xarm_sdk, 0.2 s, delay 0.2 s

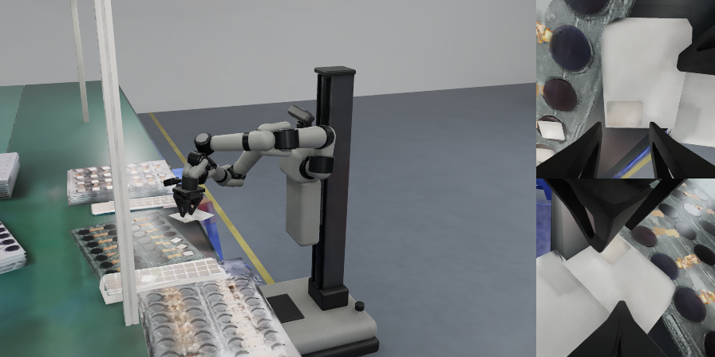R 538 96 38, 37 81 -45, 92 -26 30, 0. L 542 167 60, 16 5 -99, -82 -54 -16, 38. Base. Camera 886 1932 835, -32 -88 -34, -94 34 0
right.set_servo_cartesian([537.7, 96.4, 38.2, 146.6, -57.1, 103.4])
right.set_gripper_position(0)
left.set_servo_cartesian([542.4, 167.0, 59.8, -171.0, -2.7, -56.9])
left.set_gripper_position(355)
base.move(0.0, 0.0, 0.0)

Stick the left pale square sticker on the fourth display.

right.set_servo_cartesian([537.8, 96.4, 38.3, 146.5, -57.0, 103.5])
left.set_servo_cartesian([542.9, 167.4, 49.9, -171.0, -2.6, -56.8])
left.set_gripper_position(362)
